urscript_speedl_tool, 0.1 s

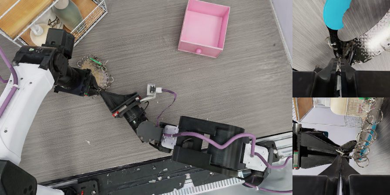R -125 652 122, -59 -3 81, 6 99 9, 2. L -162 653 135, 9 100 -2, 22 0 97, 3. Camera 745, 1 99 17, 100 -1 0

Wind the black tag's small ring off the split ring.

speedl(in_tool([0.002, 0.004, 0.000, 0.00, 0.00, 0.00]), a=5) # right
rq_move(255) # right
speedl(in_tool([0.001, 0.007, 0.000, 0.04, 0.00, 0.46]), a=5) # left
rq_move(255) # left
